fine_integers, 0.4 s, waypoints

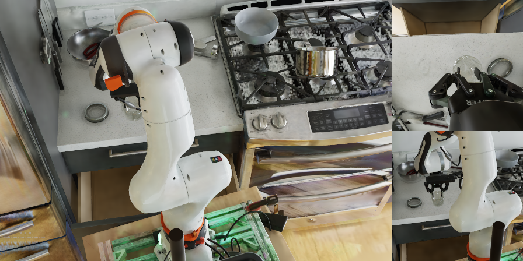R 561 23 58, 1 0 -100, 21 98 0, 49. Camera -626 161 1381, 59 -19 -78, -30 -95 0
56068,2344,5846,3233,31188,-15,4853

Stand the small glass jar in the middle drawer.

55883,2405,6110,3324,31195,-8,7462
